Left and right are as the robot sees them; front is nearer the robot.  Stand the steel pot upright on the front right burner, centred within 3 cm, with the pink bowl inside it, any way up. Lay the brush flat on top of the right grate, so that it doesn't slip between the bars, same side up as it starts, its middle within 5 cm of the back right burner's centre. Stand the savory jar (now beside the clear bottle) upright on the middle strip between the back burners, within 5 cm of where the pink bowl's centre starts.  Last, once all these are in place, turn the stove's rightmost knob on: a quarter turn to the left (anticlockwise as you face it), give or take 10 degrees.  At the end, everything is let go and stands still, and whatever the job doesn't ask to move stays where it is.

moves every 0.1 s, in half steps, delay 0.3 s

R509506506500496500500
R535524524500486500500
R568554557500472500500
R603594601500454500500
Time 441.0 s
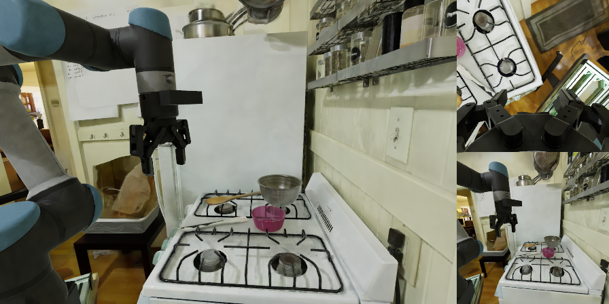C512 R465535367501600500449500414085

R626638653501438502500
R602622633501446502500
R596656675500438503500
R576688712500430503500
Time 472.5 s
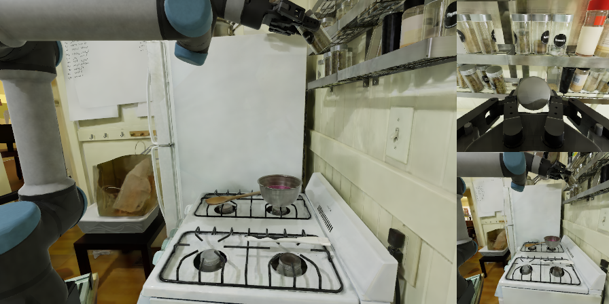C512 R551459393594534498498500400040

R559700561474450532490
R557740572472438536490
R544696557477450529490
R536720563478442531490
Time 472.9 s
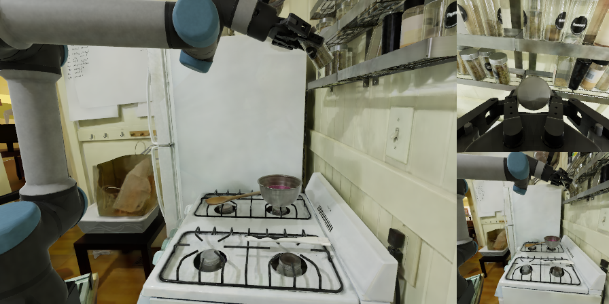C512 R556473398590542507511493401040

R522740568481434531490
R514696554486446525490
R503722562489436525490
R489740567493426525490
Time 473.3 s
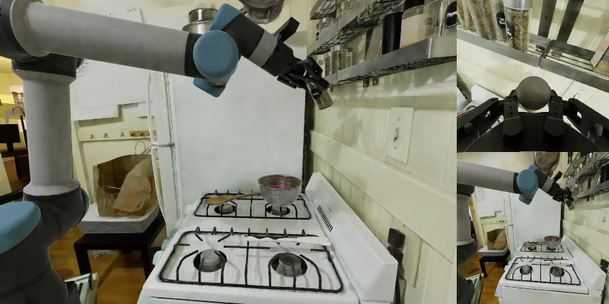C512 R561495405582554521532486406040

R487696554495440521490
R472714560500432520490
R456722562506428518490
R438736568515420517490
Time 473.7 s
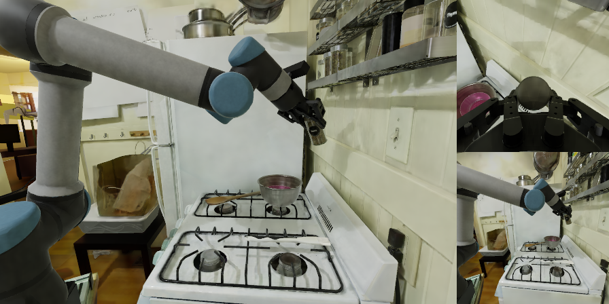C512 R561521414568563538558486420040

R422736569524418512490
R409722566533420508490
R404700558540426503490
R403672551543434498490
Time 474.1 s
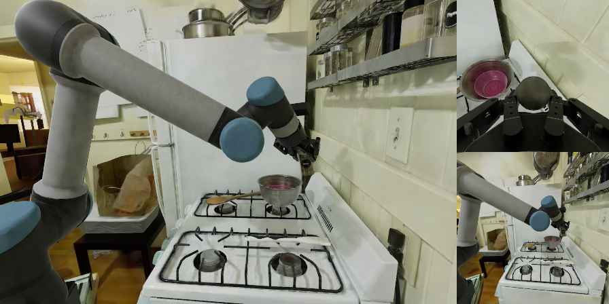C512 R557547422548567556580492441040

R408646540545444494490
R415620532546456491490
R426596524543466491490
R437574516540474491490
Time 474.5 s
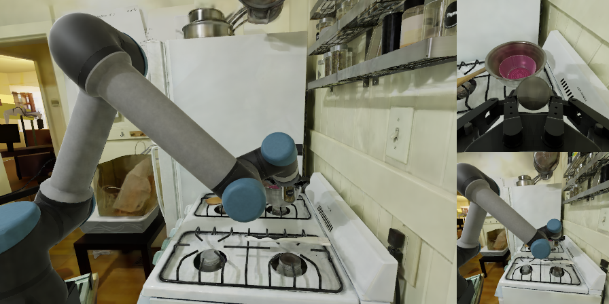C512 R546572429525558577595501469040

R451556511534482492490
R465540506525488494490
R478526501516494498490
R487516499509498499490
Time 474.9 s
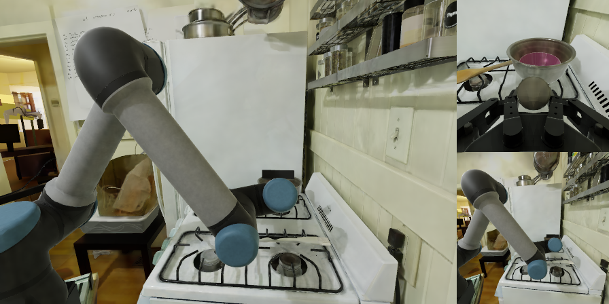C512 R536584433513543589599501485040

R493510498
R498508497
R499506496
R500506497
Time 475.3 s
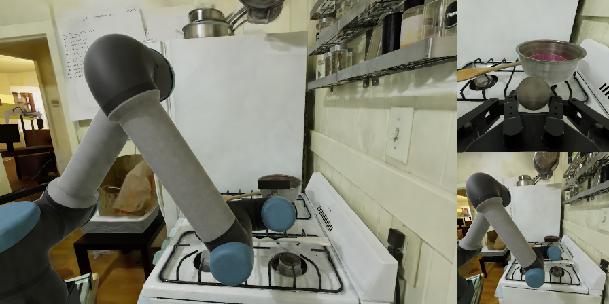C512 R533587434510535593599500489040

R500504497
hold
hold
hold
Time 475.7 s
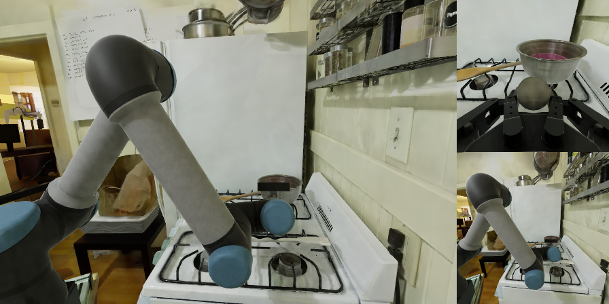C512 R533588434510535593599500489040

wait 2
R501502502485500503490
R501504502471500504490
R501506502455500506490
R500504503446498504490
R500504503440498506490
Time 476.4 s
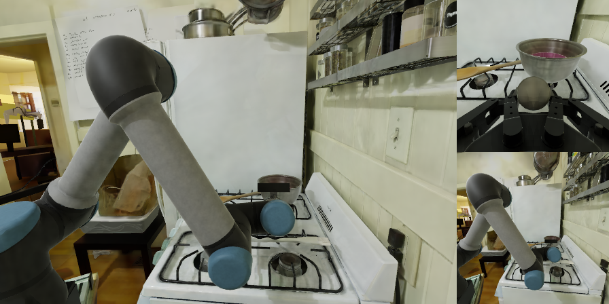C512 R533589433510536593599500489040

R501502502438498506490
R501502502436500504490
R501502502436500504490
R500502500439500505490
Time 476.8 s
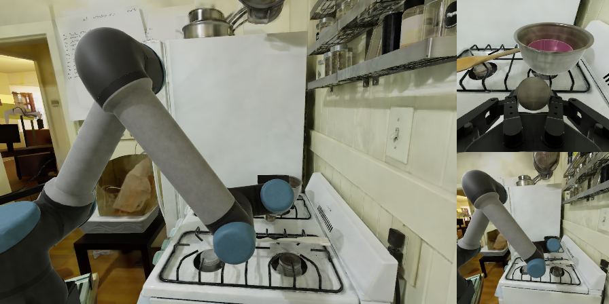C512 R533591433509555583599501489040

R502500499442500505490
R503498500454500504490
R501496502468500501490
R502496503480498500490
